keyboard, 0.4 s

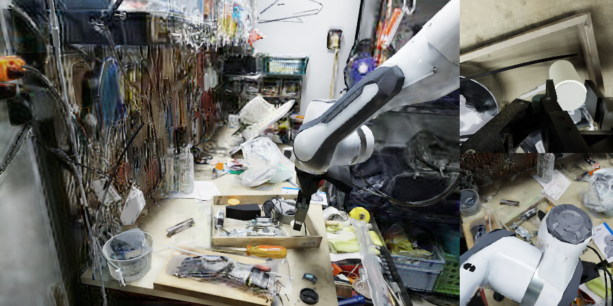R 193 467 728, -10 99 3, -29 0 -96, 32. Camera 527, 0 34 94, 100 -1 0

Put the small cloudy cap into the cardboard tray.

> a1 r3 z15
